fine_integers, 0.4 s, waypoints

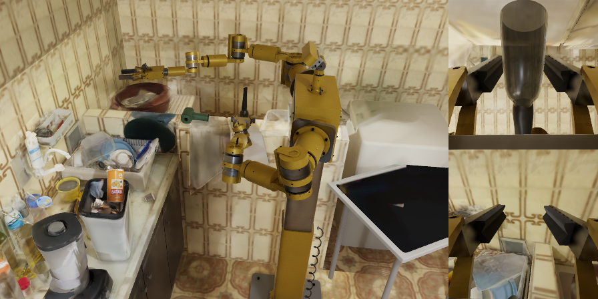R 921 -349 491, 98 17 -5, 17 -99 -1, 58. L 272 -381 262, 2 -92 -38, 100 2 1, 57. Camera 116 1552 1377, 11 -82 -56, -99 -14 0
92092,-34851,49134,-21860,-1785,-20762,5817,27159,-38052,26217,14785,15016,-9802,5690

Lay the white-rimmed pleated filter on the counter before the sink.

92198,-35072,49378,-21862,-1813,-20818,5926,27140,-38058,26227,14723,15058,-9866,8068
